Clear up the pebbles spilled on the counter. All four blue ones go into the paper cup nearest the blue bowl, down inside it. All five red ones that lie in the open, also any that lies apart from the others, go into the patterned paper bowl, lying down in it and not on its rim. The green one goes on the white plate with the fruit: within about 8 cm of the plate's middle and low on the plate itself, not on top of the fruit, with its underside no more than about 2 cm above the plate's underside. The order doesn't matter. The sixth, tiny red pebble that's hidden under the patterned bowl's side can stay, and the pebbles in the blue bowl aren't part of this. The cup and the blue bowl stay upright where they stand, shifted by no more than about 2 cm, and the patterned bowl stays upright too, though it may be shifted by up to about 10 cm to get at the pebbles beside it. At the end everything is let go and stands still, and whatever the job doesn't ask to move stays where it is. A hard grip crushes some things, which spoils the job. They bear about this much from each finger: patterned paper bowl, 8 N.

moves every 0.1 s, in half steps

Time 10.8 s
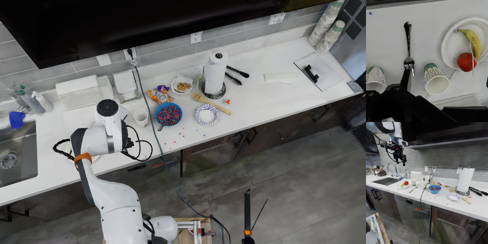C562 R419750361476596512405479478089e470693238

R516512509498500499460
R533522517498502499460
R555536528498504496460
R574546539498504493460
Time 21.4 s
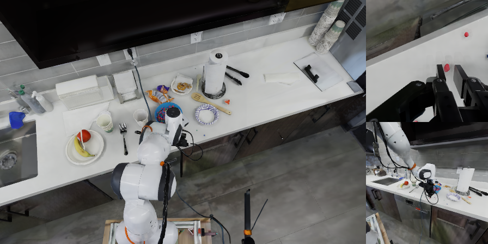C562 R492833392500600500401500510018e470698298

R497524513
R498526512
R497530510
R497530510
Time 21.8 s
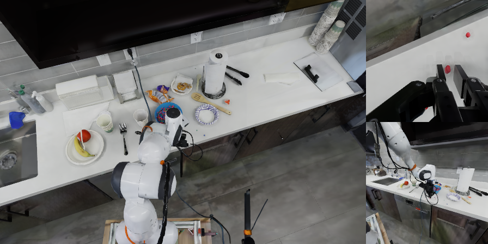C562 R492834392500600500401500510018e470699299

R497532510
R497532510
R497532510
R497530510
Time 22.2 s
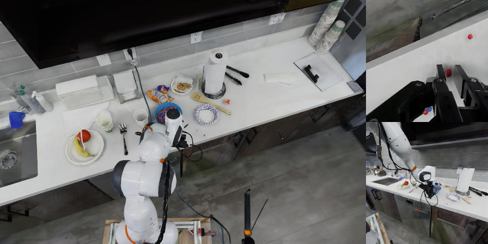C562 R491837392501600500401501511018e470700301

R498526512
R499520510
R499516510
R499512510
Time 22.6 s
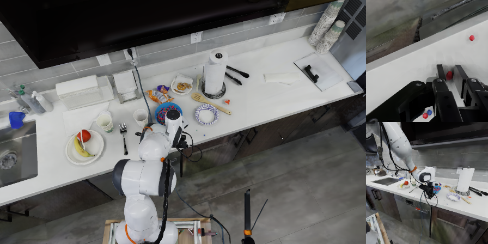C562 R491839392501600500401501511018e470700302

R499512510
R499512510
R498510509
R498508509
R500500500
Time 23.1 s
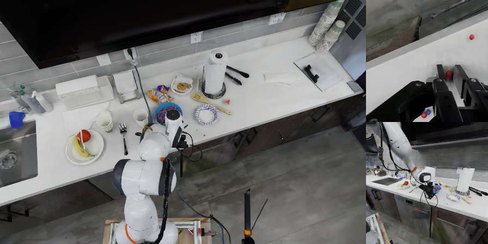C562 R491839393500600500401500510018e470701302

hold
hold
hold
R500500500500500500482
R500502500500500500482
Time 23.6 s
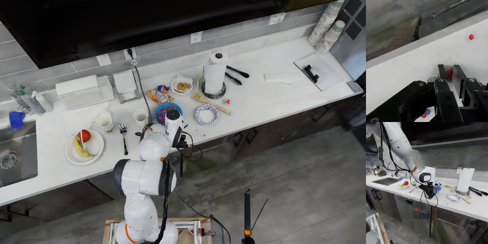C562 R491839393500600500400500510011e470701302

R500502500500500500485
R503500500500500500494
R503500500500500500494
R503500500500500500494
R507482504
R513464509
R532450527
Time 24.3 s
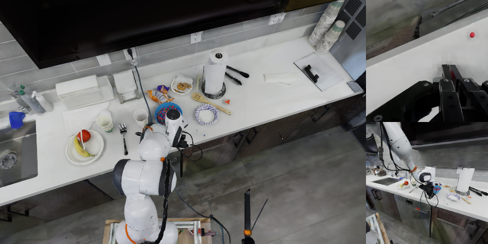C562 R492838394500600501400500510006e470701302

R549440542
R561434549
R570440554497500500494
R573450559
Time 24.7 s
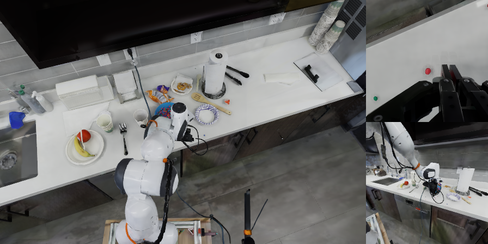C562 R500830401501600503400500510006e472701303

R573460562
R557474551
R557480554496500499494
R559480558
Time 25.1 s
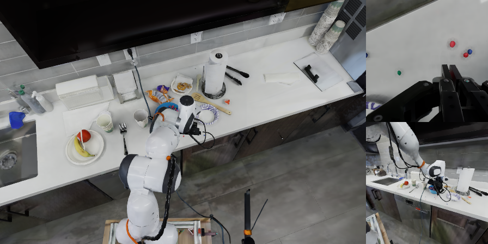C562 R509826409501600504400501510006e474704307

R565478563
R554480551
R558482555
R563486559496500502494
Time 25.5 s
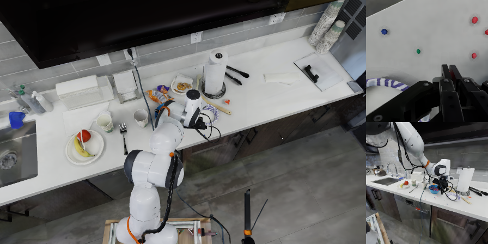C562 R518824416502600504400501510006e477708312

R563486562
R569492567
R572500569497500500494
R557502559
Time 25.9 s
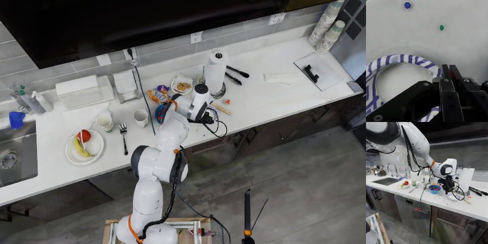C562 R528823424501600504401501510006e481715319

R553514558
R547520553
R535516545
R529522537
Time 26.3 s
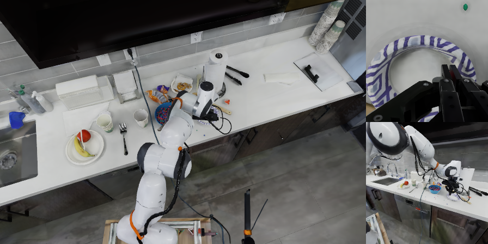C562 R535827430502600504401501510006e485723325

R521522531
R515520526
R509518521
R504514514
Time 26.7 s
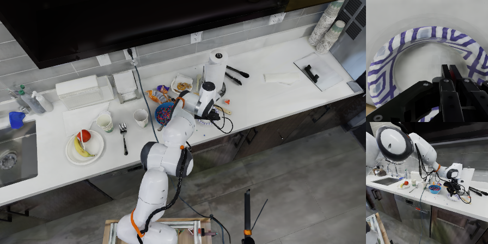C562 R537832433502600504401501510006e487728328

R501510511
R498504509
R498502509
R498502506
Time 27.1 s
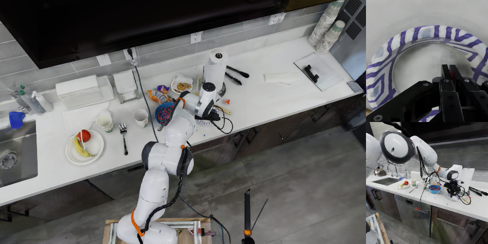C562 R538835434502600504401501510006e487731329

R498502506
R498502506
R496498507
R498494509
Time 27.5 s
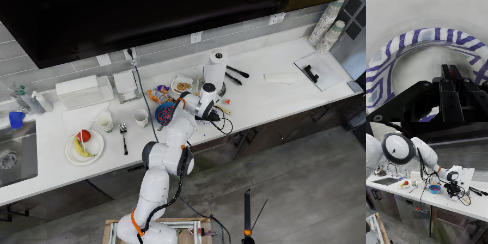C562 R538837434501600503401501510006e487731330

R498492509
R498490509
R496490507
R496490507
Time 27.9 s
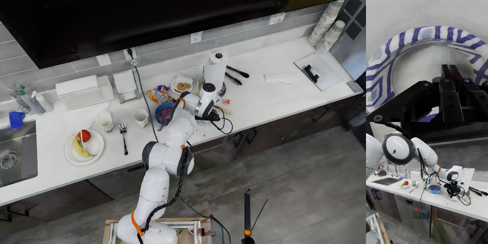C562 R538837434502600503401501510006e488732330

R498490506
R499494502
hold
hold
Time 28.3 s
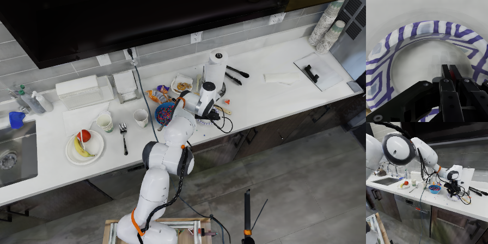C562 R538836435501600503400501510006e488732330

hold
hold
hold
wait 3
R498498499501500498514
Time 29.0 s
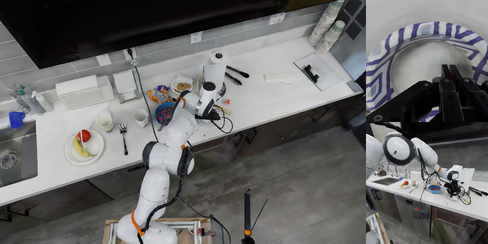C562 R538836435501600503400501510006e488732330

R498498499501500498512
R497478497501502498512
R498460496
R481430479500506500500
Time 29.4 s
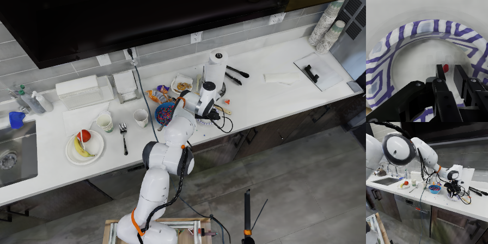C562 R538835435501600503400501510018e488732330

R464404459500510500500
R442416435497512500500
R425436415496512499500
R417462400493510499500
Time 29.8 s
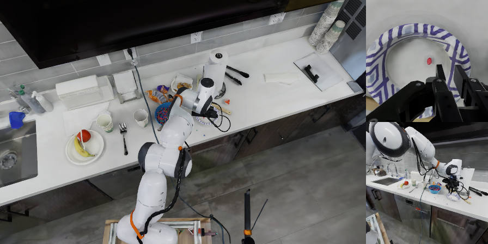C562 R531823432499600504401499514018e484723325

R418490393494510498500
R423506393495510496500
R437514401498510493500
R441520403498510493500
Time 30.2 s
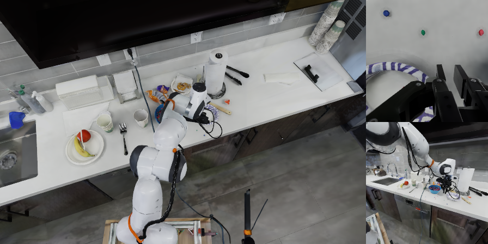C562 R520824422497600501402497518018e479714318

R441524405501510493500
R455516420501508493500
R458520422501508493500
R459520425501508493500
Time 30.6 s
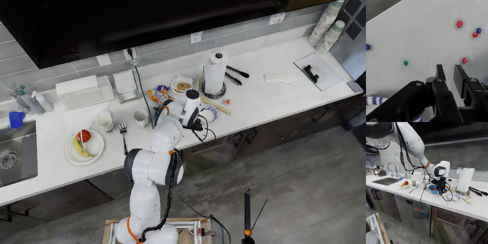C562 R512828414497600500402497521018e476709314

R471514438501508493500
R471518441501506493500
R474518447502506494500
R482514453504506493500
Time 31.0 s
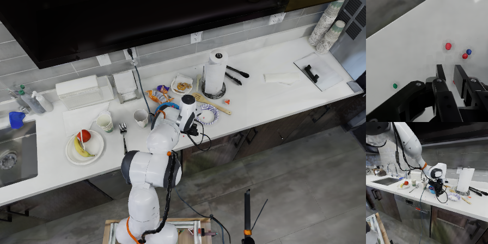C562 R507832408497600499403498524018e474707311

R484516457504506493500
R487514463502504494500
R490512465502504494500
R495512472502504494500
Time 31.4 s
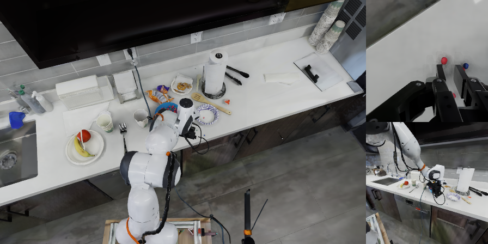C562 R505835405497600498403498525018e474706311

R498512477504504493500
R500508482505502494500
R501508483504502495500
R503508484502502494500
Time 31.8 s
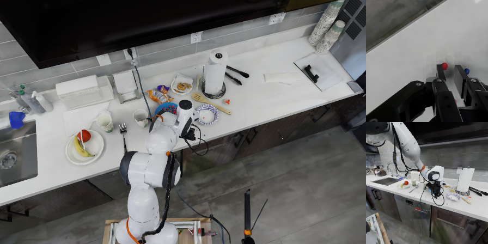C562 R504837404498600499403498526018e474706311

R502510486502502494500
R503510487504502495500
R502512488504502495500
R502514488504502495500
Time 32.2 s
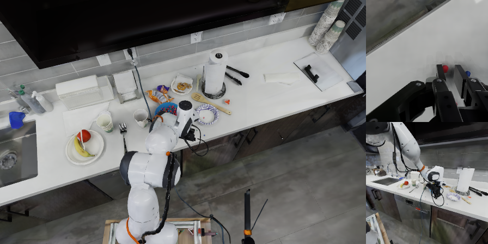C562 R504838404498600499403498526018e474707311

R503512490504502495500
R502510491504502495500
R502508491
R502506491
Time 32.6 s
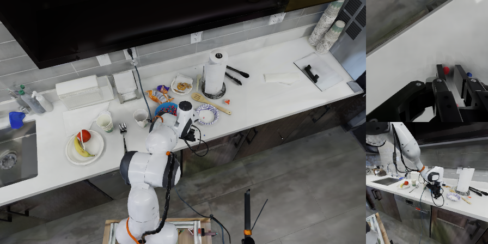C562 R504838404498600499403498526018e474707311

R502506491
R502506491
R501504490
R499502492
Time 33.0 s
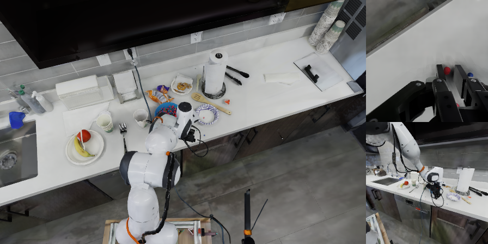C562 R504839404499600500404499526018e473707311

R499502492
R499502492
R499502492
R499502492
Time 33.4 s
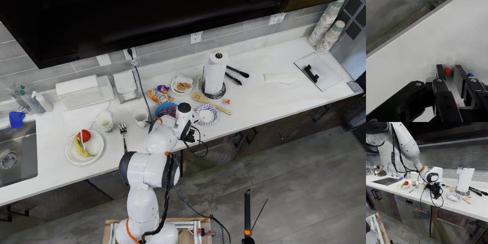C562 R504839403500600501404500527018e473706310

R499502492
R501502493497498500482
R500502494497498500482
R501502496497500500485
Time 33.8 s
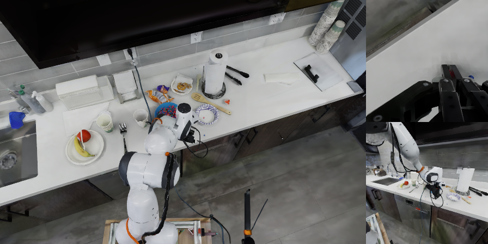C562 R505839403500600501404500527006e473706310

R498498499497500500494
R498498499497500500494
R498498499497498500494
R500478500
R502460501
R521430518
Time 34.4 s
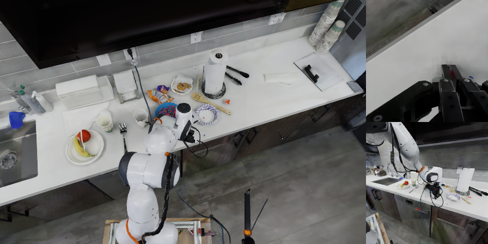C562 R505838402500600500403500526007e473706310

R541404538500500500494
R560402559
R570414572
R576434578502498501494
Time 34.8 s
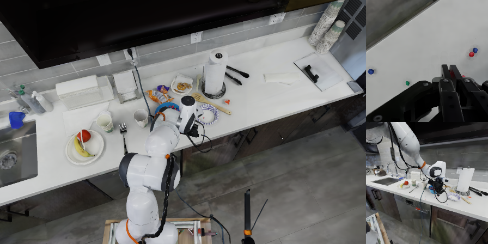C562 R511827408501600502404501528007e474705308

R580456582
R585476588
R581488587
R581498593500496503494
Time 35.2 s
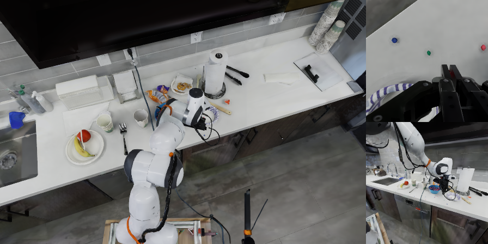C562 R522822416503600502404502528007e477709313

R579504596
R564504586502496504494
R562510587500494506494
R561516589502494507494
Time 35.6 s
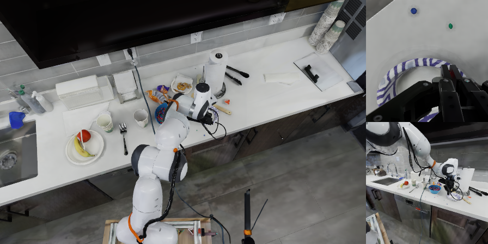C562 R532823424505600502404504528007e481717320

R544512575502494507494
R542520570503494508494
R536524565503494508494
R527518557503494508494
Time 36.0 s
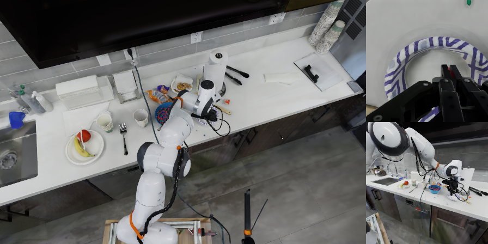C562 R538826430505600502404505528007e484724326

R524522552503496508494
R518522547502496510494
R513520543504496511494
R510520538504494511494
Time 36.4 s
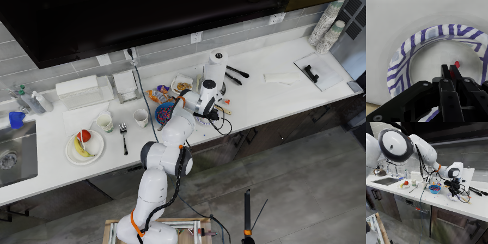C562 R542831433506600502404505528007e486730329

R506518534505494510494
R502516528505494510494
R499512528505496510494
R499510528505496510494
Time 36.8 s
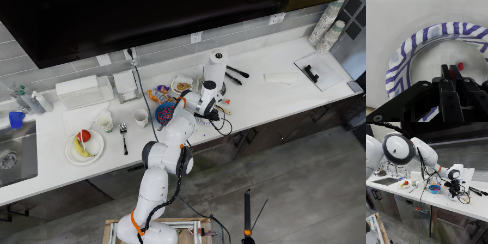C562 R542834434506600501404505528007e487733330

R499510528505496510494
R499510528505496510494
R501508527505496510494
R499502526506496508494
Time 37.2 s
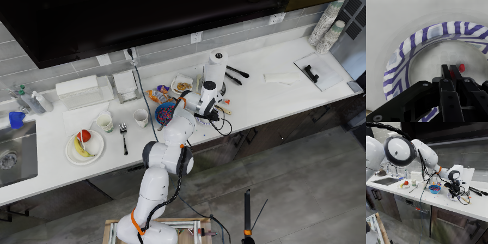C562 R542835434506600501404505528007e487734331

R499498526506496508494
R499496526508496509494
R499496526508496509494
R502496523506496508494
